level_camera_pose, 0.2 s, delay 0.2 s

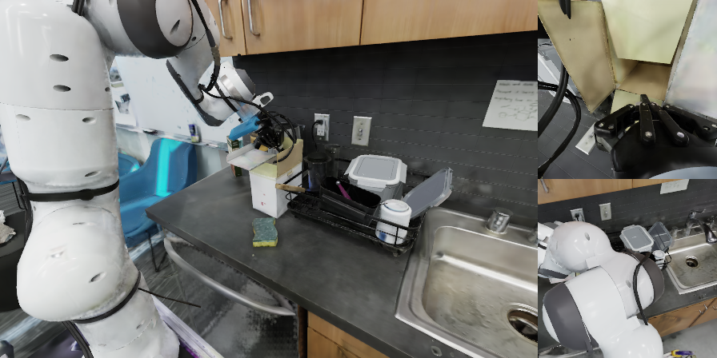R 24 321 839, 53 85 1, -67 41 62, 0. Camera 504, -3 45 89, 100 7 0
R506580460553585501433541562000

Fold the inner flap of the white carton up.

R505585456540586468439551561000
